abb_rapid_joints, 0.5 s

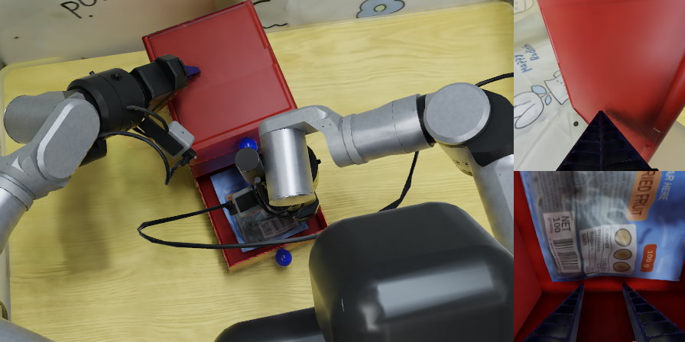R joints -87 -21 98 -82 -78 67 -103, 327 -26 20, 1 -6 -100, 99 17 0, 51. L joints -60 69 -57 -92 -65 -35 58, 503 110 233, 34 -70 -63, -9 65 -76, 0. Camera 48 109 1266, 26 -6 -96, -21 -98 0
T_ROB_R: MoveAbsJ [-87.5,-20.9,98.3,-81.7,-77.9,66.9,-103.4], vmax, fine, tool0;
T_ROB_R: g_MoveTo 51.1;
T_ROB_L: MoveAbsJ [-59.8,69.4,-57.1,-91.5,-64.9,-35.1,57.7], vmax, fine, tool0;
T_ROB_L: g_MoveTo 0.0;

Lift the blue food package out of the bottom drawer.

T_ROB_R: MoveAbsJ [-85.8,-20.8,96.5,-80.5,-76.5,68.2,-104.8], vmax, fine, tool0;
T_ROB_R: g_MoveTo 51.9;
T_ROB_L: MoveAbsJ [-59.6,69.3,-57.9,-91.3,-65.3,-35.8,57.5], vmax, fine, tool0;
